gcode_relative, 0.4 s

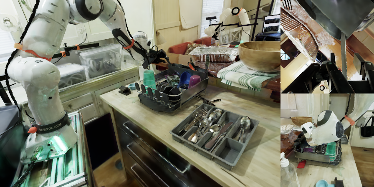R 756 335 198, 89 -4 -46, -32 66 -68, 34. Camera 172 -647 495, 30 84 -44, 92 -38 -10

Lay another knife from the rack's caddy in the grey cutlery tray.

G91 G1 X-0.2 Y0.1 Z-0.3 A0.0 B0.0 C0.0 S33.8
